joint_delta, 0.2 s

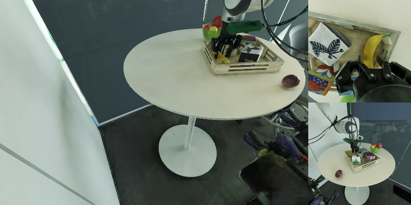R joints -5 30 2 -107 0 136 16, 640 -35 39, -1 1 -100, 30 95 1, 65. Camera 138 565 427, 67 -26 -70, -43 -90 -7

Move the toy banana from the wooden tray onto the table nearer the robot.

R505505497490485518493499
